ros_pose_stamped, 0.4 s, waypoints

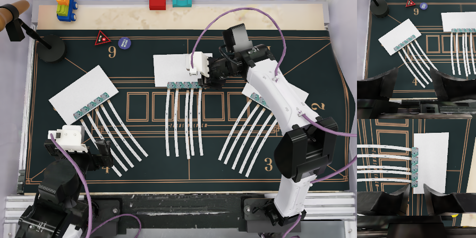R 439 -75 63, 1 67 -74, 100 0 1, 42. L 222 266 151, 79 -1 -62, -1 -100 1, 93. Camera 209 17 813, 12 -1 -99, -1 -100 1
right_pose: {position: {x: 0.4386, y: -0.0755, z: 0.0633}, orientation: {x: -0.659, y: -0.661, z: -0.257, w: 0.250}}
right_gripper: {position: 0.0424}
left_pose: {position: {x: 0.2219, y: 0.2662, z: 0.1511}, orientation: {x: 0.899, y: -0.003, z: 0.438, w: 0.006}}
left_gripper: {position: 0.0931}

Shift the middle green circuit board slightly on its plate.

right_pose: {position: {x: 0.4345, y: -0.0768, z: 0.0205}, orientation: {x: -0.660, y: -0.660, z: -0.255, w: 0.251}}
right_gripper: {position: 0.0417}
left_pose: {position: {x: 0.2219, y: 0.2663, z: 0.1509}, orientation: {x: 0.899, y: -0.003, z: 0.438, w: 0.005}}
